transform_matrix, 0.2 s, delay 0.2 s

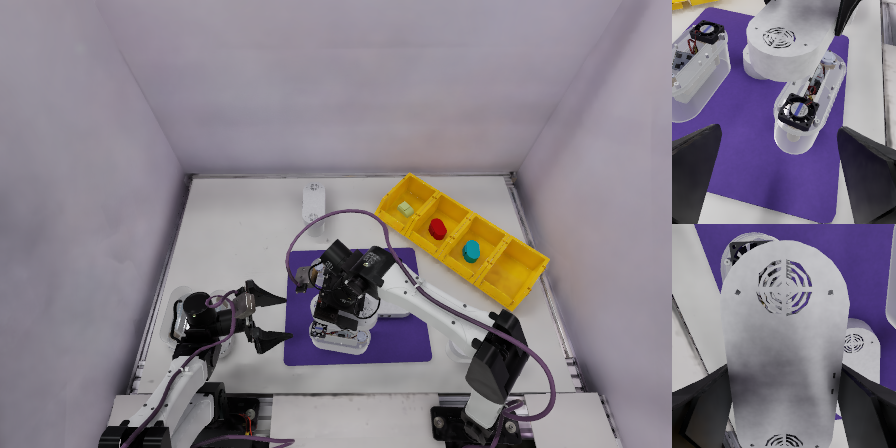R 216 8 156, 1 37 -93, 99 -15 -5, 70. L 198 150 146, 28 -96 -7, -96 -28 8, 86. Camera -83 6 989, 55 3 -84, 4 -100 -1
right matrix: 0.154 0.988 0.007 0.216 0.918 -0.146 0.369 0.008 0.366 -0.050 -0.929 0.156; gripper: 0.070
left matrix: 0.097 -0.955 0.280 0.198 -0.042 -0.285 -0.958 0.150 0.994 0.082 -0.067 0.146; gripper: 0.086

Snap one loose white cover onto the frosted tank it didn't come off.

right matrix: 0.133 0.990 0.047 0.194 0.903 -0.140 0.405 0.018 0.408 -0.011 -0.913 0.146; gripper: 0.030
left gripper: 0.087
